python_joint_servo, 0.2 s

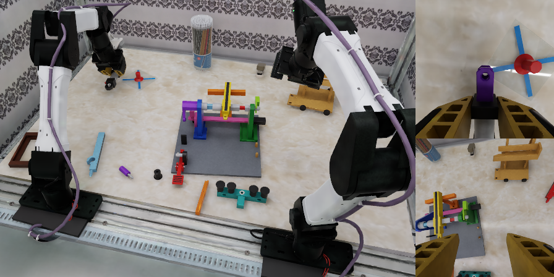R joints 18 69 75 -58 4 19, 300 -218 261, 59 12 -80, -1 -99 -15, 55. L joints 12 132 111 -53 5 2, 506 371 51, 26 -4 -96, 11 -99 7, 26. Camera -433 -181 755, 69 17 -70, 23 -97 -1
right.servo_j([0.313, 1.213, 1.312, -1.013, 0.073, 0.337])
right.gripper.move(0.055)
left.servo_j([0.204, 2.305, 1.935, -0.931, 0.095, 0.030])
left.gripper.move(0.026)

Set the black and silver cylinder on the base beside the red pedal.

right.servo_j([0.446, 1.249, 1.297, -0.858, 0.163, 0.568])
right.gripper.move(0.056)
left.servo_j([0.141, 2.209, 1.910, -0.948, 0.160, -0.124])
left.gripper.move(0.000)
